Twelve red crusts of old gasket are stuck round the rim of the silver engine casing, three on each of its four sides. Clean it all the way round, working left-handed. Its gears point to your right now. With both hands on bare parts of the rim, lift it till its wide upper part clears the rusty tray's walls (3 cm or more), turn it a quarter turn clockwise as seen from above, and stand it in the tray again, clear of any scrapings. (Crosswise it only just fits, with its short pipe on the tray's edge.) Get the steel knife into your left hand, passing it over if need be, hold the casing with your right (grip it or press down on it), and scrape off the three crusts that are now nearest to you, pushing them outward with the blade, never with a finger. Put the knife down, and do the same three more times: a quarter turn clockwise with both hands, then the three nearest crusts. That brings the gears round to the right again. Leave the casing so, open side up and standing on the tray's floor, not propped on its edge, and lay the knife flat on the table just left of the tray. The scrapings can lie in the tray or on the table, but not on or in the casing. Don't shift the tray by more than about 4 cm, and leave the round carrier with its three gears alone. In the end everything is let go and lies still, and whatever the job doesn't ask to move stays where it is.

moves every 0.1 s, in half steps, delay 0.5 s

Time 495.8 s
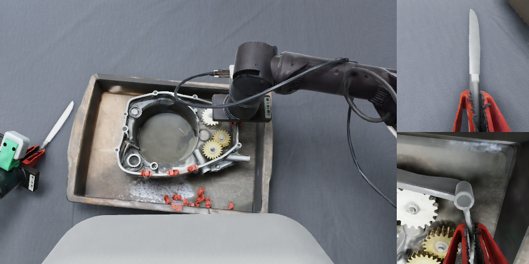C570 R527700326500600500600500501005 L425721318536561570589500454011

L499476497
L500444500
L495414509
L510382515507510499490
L526366519511520501490
L562368512512538500490
L591372506511552497490
L620392499510564494490
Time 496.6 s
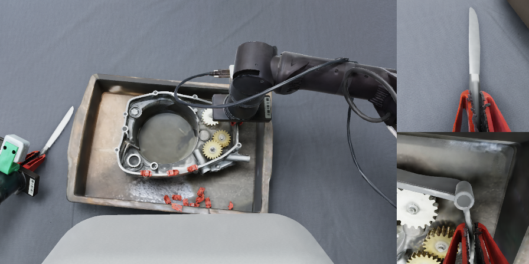C570 R527700326500600500600500501005 L426715314537565566589497454011

L654398493512576491490
L691420484511584481488
L681446486509578484494
L623484499507558495500
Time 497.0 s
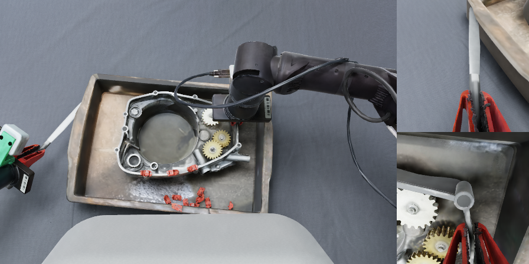C570 R527700326500600500600500501005 L433701312547568556577499437011

L597498503508550498500
L500500500500500500500
L500500500500500500500
L490498501508508502500
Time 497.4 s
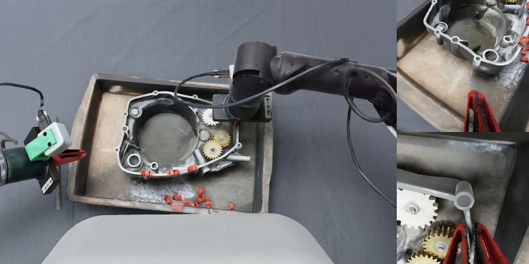C570 R527700326500600500600500501005 L462691306574562524534496406000

L511488513505506499500
L504482516507502499500
L497484517509500500500
L497484517509500500500
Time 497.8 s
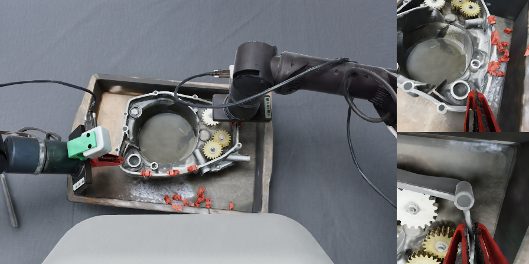C570 R527700326500600500600500501005 L470694303578562511518495402000

L498482515509500500500
L498486512
L499490511
L499494506
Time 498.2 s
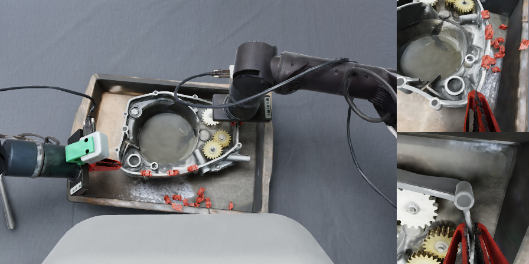C570 R527700326500600500600500501005 L471694303578562509516494402000

L499496502
hold
hold
hold
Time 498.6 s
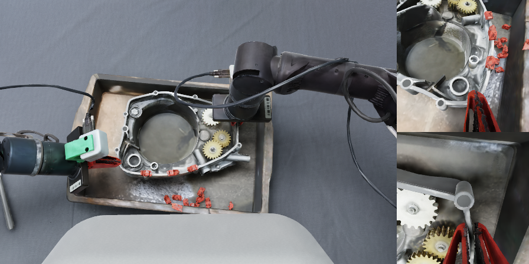C570 R527700326500600500600500501005 L471693304578562511516496401000

hold
L496496500500496500500
L491492500500492500500
L459488500500468500500
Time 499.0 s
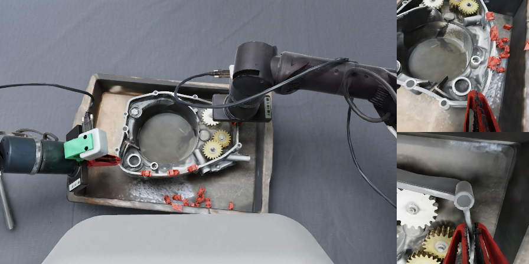C570 R527700326500600500600500501005 L471693304578562511516497401000

L430484497500444500500
L390492488502422501530
L369502480503408502530
L347508477502390504521
L329506474502374504500
L328522471503372502500
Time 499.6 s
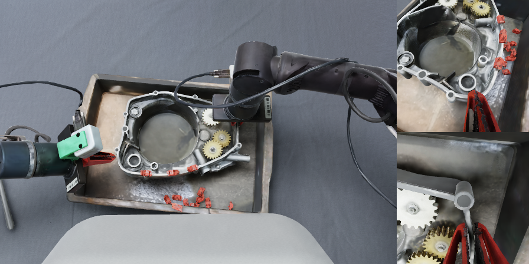C570 R527700326500600500600500501005 L462689306571562533545496411004

L350546465501390503500
L388576471497412501500
L413584478497426501500
L446586485496450500500
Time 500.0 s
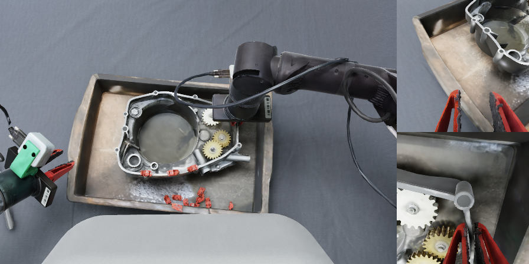C570 R527700326500600500600500501005 L438690305536562570590498456029

L473576491496472500500
L492552493497488501500
L499530495
L503516495
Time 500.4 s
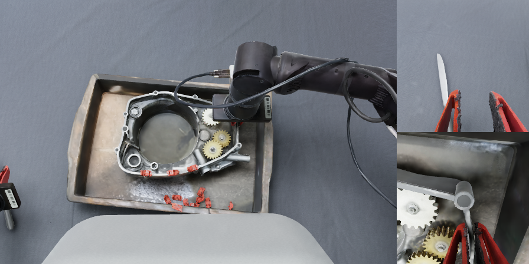C570 R527700326500600500600500501005 L409702300478561576596499528029

L500510496
L502508497
L502508497
L502508497
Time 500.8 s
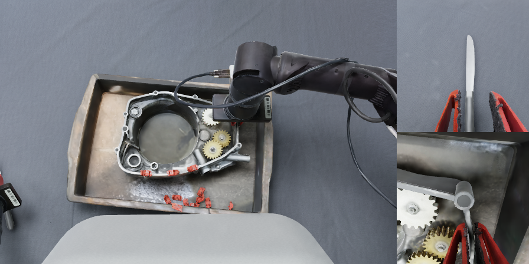C570 R527700326500600500600500501005 L406709300472562573593499536029

L501504498
hold
hold
hold
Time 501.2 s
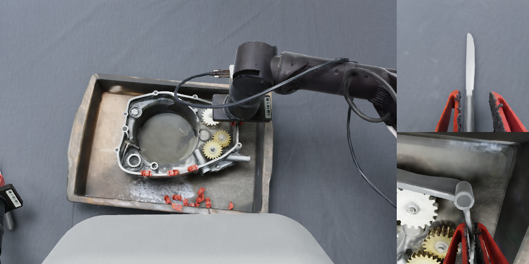C570 R527700326500600500600500501005 L406710300472562573593500536029

L499506497
L499512497
L499524495
L501530494500502500500
L503536495
L502538497
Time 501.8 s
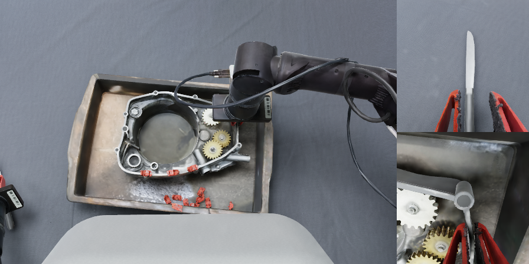C570 R527700326500600500600500501005 L406711299471562573593500537029

L504534498
L504530498
L504520500
L504510500
